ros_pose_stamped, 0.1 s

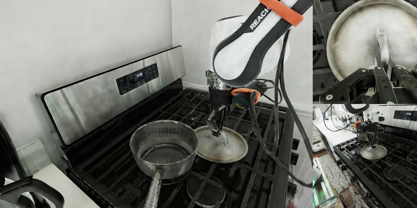R 444 -145 82, 0 0 -100, 16 99 0, 13. Camera 306 352 453, 55 -70 -46, -81 -59 -7
pose: {position: {x: 0.4436, y: -0.1450, z: 0.0824}, orientation: {x: -0.078, y: -0.997, z: 0.000, w: 0.002}}
gripper: {position: 0.0126}

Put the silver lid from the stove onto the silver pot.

pose: {position: {x: 0.4430, y: -0.1446, z: 0.0843}, orientation: {x: -0.078, y: -0.997, z: 0.001, w: 0.003}}
gripper: {position: 0.0003}
